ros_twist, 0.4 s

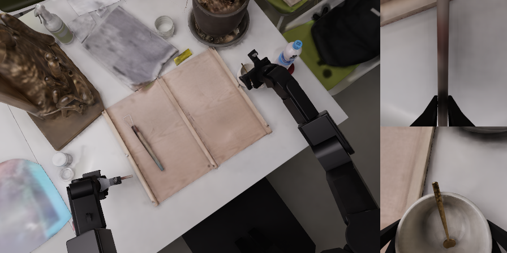R 590 -383 71, 58 5 -81, 8 -100 -1, 85. L 554 338 71, 1 -18 -98, -93 36 -7, 11. Camera 393 55 1065, 15 -11 -98, -58 -81 0

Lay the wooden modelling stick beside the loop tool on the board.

right_twist: {linear: {x: 0.010, y: -0.017, z: 0.078}, angular: {x: 0.00, y: -0.03, z: -0.01}}
right_gripper: {position: 0.068}
left_twist: {linear: {x: 0.000, y: 0.000, z: 0.000}, angular: {x: 0.00, y: 0.00, z: 0.00}}
left_gripper: {position: 0.000}
